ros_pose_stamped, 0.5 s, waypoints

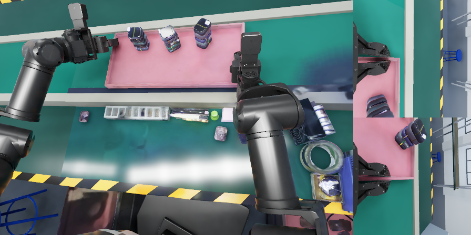R 699 -4 100, 77 28 -57, 34 -94 0, 8. L 605 517 100, 62 22 -75, 34 -94 0, 8. Camera 295 -96 740, 15 32 -94, 41 -88 -23
right_pose: {position: {x: 0.6993, y: -0.0037, z: 0.0999}, orientation: {x: -0.873, y: -0.151, z: -0.456, w: 0.081}}
right_gripper: {position: 0.0081}
left_pose: {position: {x: 0.6047, y: 0.5174, z: 0.1004}, orientation: {x: -0.923, y: -0.162, z: -0.345, w: 0.061}}
left_gripper: {position: 0.0081}

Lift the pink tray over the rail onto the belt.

right_pose: {position: {x: 0.7209, y: 0.0021, z: 0.0799}, orientation: {x: -0.871, y: -0.150, z: -0.461, w: 0.081}}
right_gripper: {position: 0.0000}
left_pose: {position: {x: 0.6263, y: 0.5231, z: 0.0784}, orientation: {x: -0.920, y: -0.165, z: -0.350, w: 0.060}}
left_gripper: {position: 0.0000}
